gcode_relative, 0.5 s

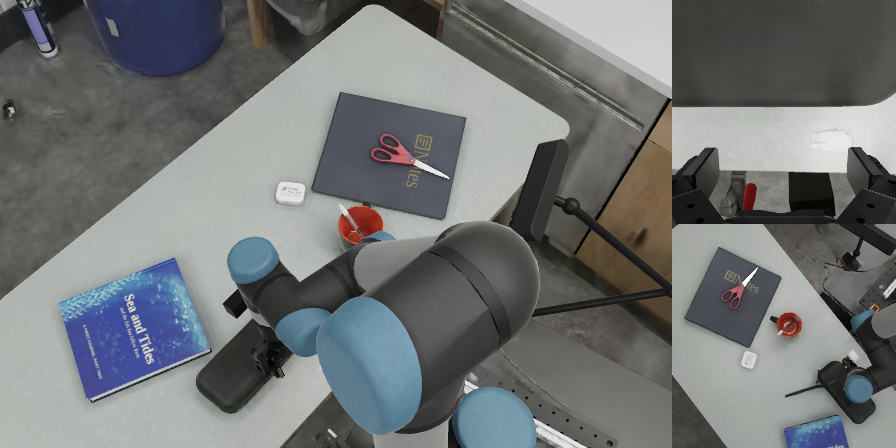R 347 -9 80, -24 4 -97, -15 -99 0, 80. Camera 51 342 1304, 26 -43 -86, -85 -52 0

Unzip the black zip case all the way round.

G91 G1 X9.3 Y-11.8 Z16.8 A4.0 B-3.7 C12.6 S22.6
